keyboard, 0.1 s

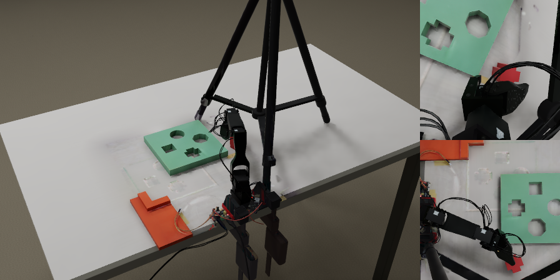R 50 801 1141, -6 92 38, 54 -29 79, 58. Camera 872, 0 59 81, 100 0 0

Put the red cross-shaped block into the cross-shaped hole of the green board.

> d2 f1 w4 k2 e2 x3
